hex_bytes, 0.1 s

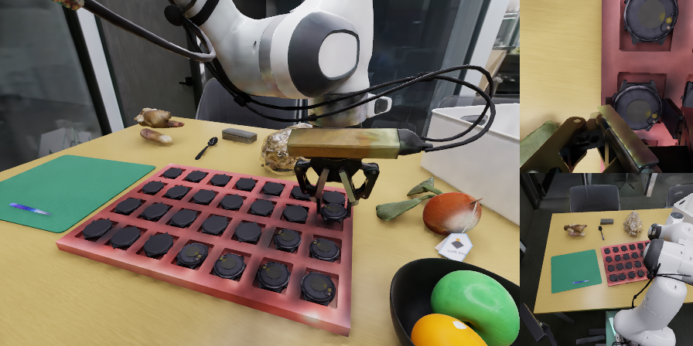R 133 286 393, 9 100 -3, -95 9 31, 46. Camera 330, -1 47 88, 100 2 0

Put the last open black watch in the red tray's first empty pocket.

800800800800800800ED9
